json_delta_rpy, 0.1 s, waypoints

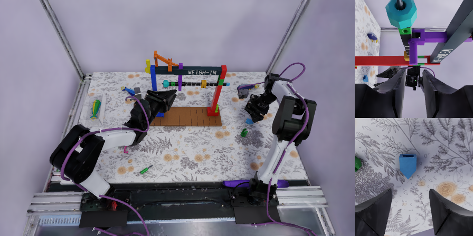R 385 -396 62, 16 22 -96, 85 -52 2, 54. L 379 28 247, 88 -47 1, -1 0 100, 25. Camera -199 42 899, 57 -4 -82, -3 -100 2

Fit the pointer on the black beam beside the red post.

{"right": {"position": {"x": -1.9, "y": 4.1, "z": -5.7}, "rotation": {"roll": 0.2, "pitch": 1.1, "yaw": -0.7}, "grip": 0.62}, "left": {"position": {"x": 0.4, "y": -0.3, "z": -0.2}, "rotation": {"roll": -0.4, "pitch": 0.9, "yaw": -0.2}}}
